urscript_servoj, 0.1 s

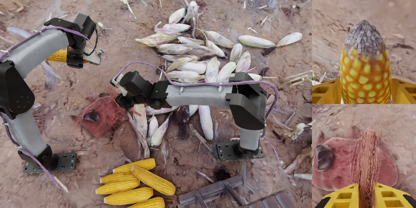R joints 66 118 85 -8 1 16, 232 110 374, 32 67 -67, 79 -58 -20, 11. L joints -24 117 103 -65 -31 71, 429 303 400, 35 40 -85, -93 10 -34, 48. Camera -81 -1 991, 41 -6 -91, -7 -100 4
servoj([1.1458, 2.0646, 1.4777, -0.1419, 0.0170, 0.2862]) # right
rq_move(225) # right
servoj([-0.4213, 2.0470, 1.7926, -1.1331, -0.5350, 1.2340]) # left
rq_move(123) # left

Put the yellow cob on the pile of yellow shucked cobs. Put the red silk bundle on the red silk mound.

servoj([1.1908, 2.2386, 1.7212, -0.2512, 0.0735, 0.3714]) # right
rq_move(233) # right
rq_move(240) # left
